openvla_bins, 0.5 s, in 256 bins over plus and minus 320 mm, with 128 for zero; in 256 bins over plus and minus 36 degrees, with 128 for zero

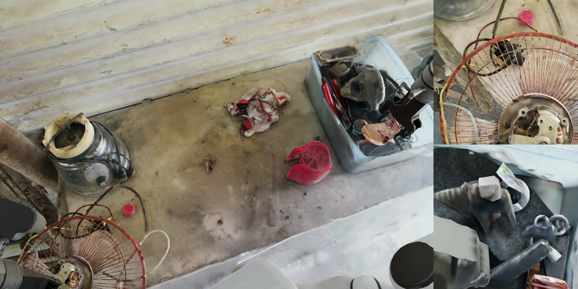R 418 -45 776, 0 44 90, 47 80 -38, 49. L -310 257 604, 1 42 91, 94 29 -14, 8. Camera 864, 0 -43 -90

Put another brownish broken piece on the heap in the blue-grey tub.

130 130 133 128 128 128 24 128 128 128 128 128 128 0
